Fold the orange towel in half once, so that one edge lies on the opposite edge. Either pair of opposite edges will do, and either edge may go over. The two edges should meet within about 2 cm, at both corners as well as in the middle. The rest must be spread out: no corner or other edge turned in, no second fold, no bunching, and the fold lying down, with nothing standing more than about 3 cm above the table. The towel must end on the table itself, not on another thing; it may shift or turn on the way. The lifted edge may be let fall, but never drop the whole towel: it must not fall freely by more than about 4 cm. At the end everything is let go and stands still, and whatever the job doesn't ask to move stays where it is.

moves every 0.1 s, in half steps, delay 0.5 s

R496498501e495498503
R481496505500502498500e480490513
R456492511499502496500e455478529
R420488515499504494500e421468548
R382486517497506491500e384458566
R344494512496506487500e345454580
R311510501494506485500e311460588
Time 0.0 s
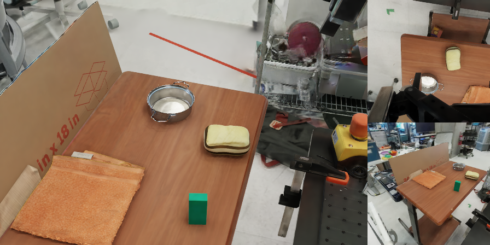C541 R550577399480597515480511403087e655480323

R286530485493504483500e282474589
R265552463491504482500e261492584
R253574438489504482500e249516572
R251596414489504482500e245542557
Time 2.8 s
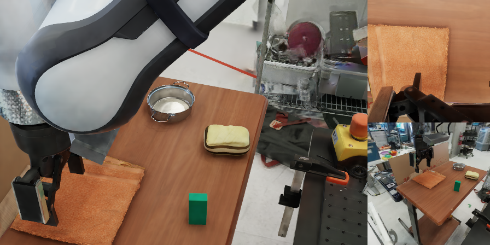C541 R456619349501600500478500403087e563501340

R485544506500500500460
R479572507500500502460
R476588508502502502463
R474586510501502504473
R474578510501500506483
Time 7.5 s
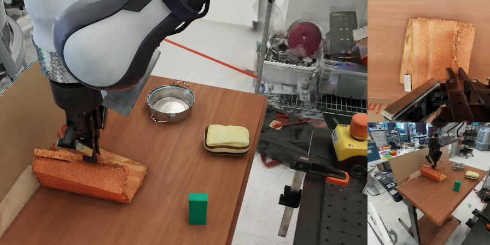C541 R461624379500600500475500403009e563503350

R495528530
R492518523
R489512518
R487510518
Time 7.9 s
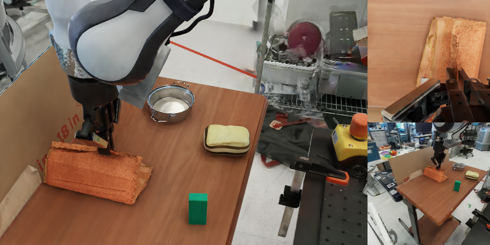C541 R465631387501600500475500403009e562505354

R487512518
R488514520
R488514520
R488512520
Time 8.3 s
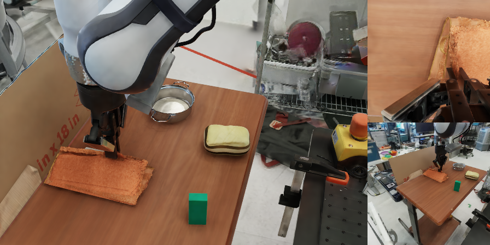C541 R467635389502600500475500403009e561508355

R487508518
R486502514
R486498512
R486496512
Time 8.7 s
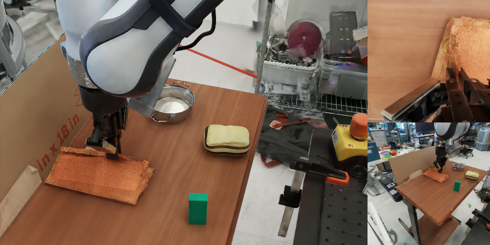C541 R467637390501600500475500403009e561509356

R486496512
R486496512
R488498510
R491500507
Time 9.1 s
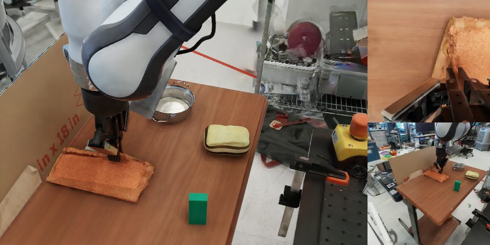C541 R467639391502600500475500403009e560510356

R495502503
hold
hold
hold
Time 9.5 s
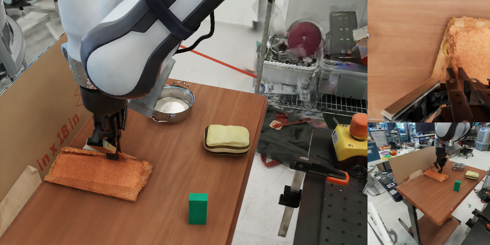C541 R466638392500600500476500403009e560510357

hold
hold
R502498500500500500536
R502498502500500500536
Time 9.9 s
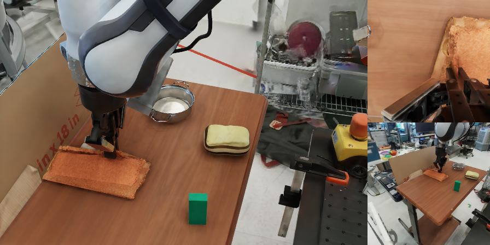C541 R465639393500600500477500403009e560511357

R501492504500500500540
R503488507500500500540
R503462507500500500540
R505436505500500498540
R508406501500500498540
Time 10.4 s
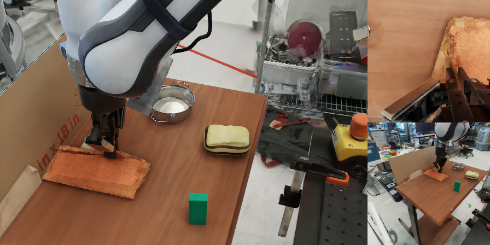C541 R465639393500600500477500403018e560511357

R514382498499500496531
R521380495499500494522
R525386494499500494512
R528422492499500494500
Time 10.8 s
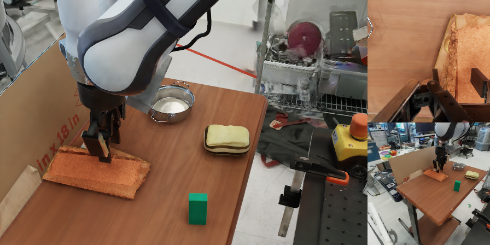C541 R464637394498600500477500403056e561509357

R530454493499500492500
R530482493499500492500
R530494493499500492500
R530496493499500492500
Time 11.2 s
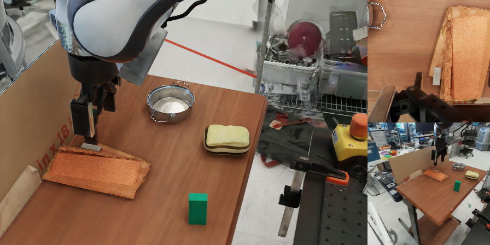C541 R462621395497600500477500403087e564505356

R528494492499500492500
R525494494499500494500
R519490497
R512490498
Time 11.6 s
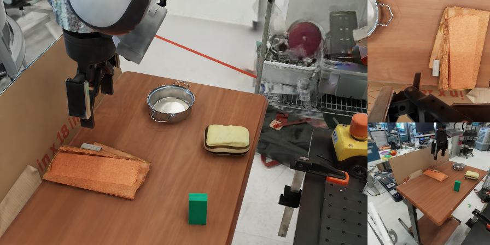C541 R462616394497600500477500403087e566502355

R508492499
R504496499
hold
hold
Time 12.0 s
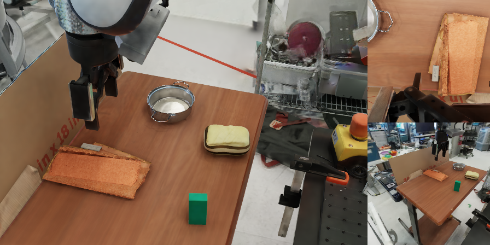C541 R464617394500600499477499403087e566501355

R498504502
R495502503
R495502503
R495502503
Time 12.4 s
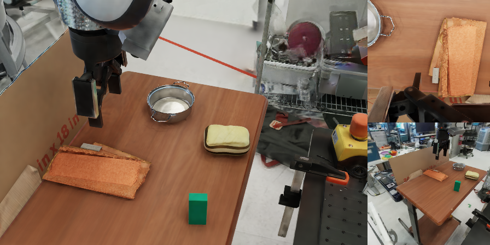C541 R466615393500600499477499403087e567500355

R495502503
R495502503
R495502503
R494502501
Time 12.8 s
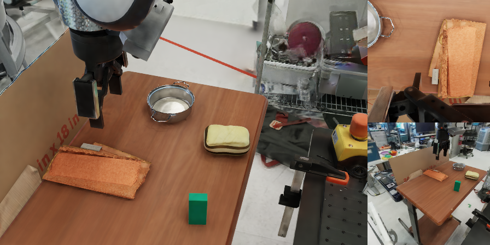C541 R466616393501600499477499403087e567500355

R494502501
R494502501
R494502501
R493502503
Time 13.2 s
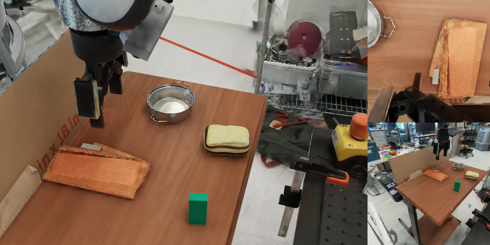C541 R466616393501600500477500403087e567500355

R493502503
R496502501
R496504501
R496504501
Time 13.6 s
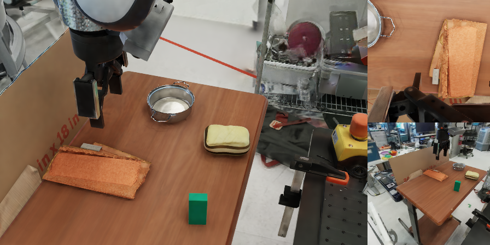C541 R466616393501600500477500403087e567500355

R498504502
done
